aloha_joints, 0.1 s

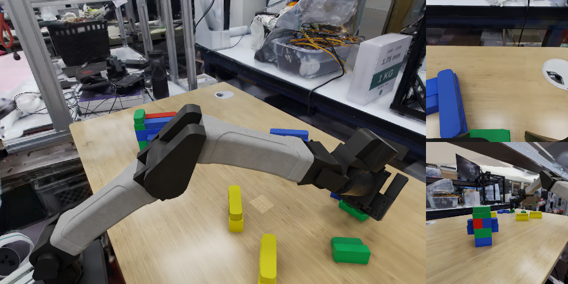R joints -18 146 124 -14 -22 -16, 638 -152 47, 83 12 -55, 15 -99 1, 74. Camera 161 -406 514, 34 76 -55, 90 -43 -5
[-0.313, 2.547, 2.161, -0.250, -0.375, -0.277, 1.00]

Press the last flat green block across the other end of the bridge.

[-0.328, 2.458, 2.037, -0.224, -0.388, -0.285, 1.00]
